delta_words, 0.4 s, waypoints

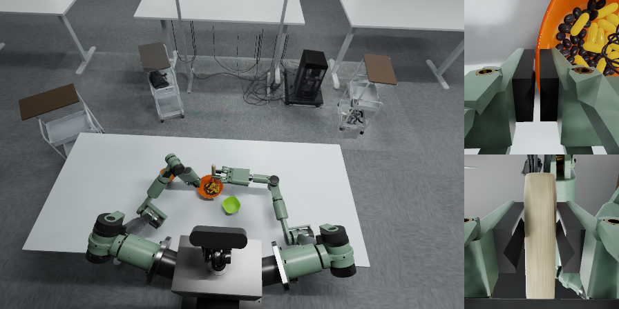R -74 1197 664, -99 4 13, -13 0 -99, 21. L -184 1330 661, 29 96 4, 96 -29 -5, 3. Camera 1391, 2 83 55, 100 -2 0

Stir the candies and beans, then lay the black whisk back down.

R left 7 down 1 near 31 tipright 1 close 21 L right 1 down 1 near 1 tipaway 0 close 3
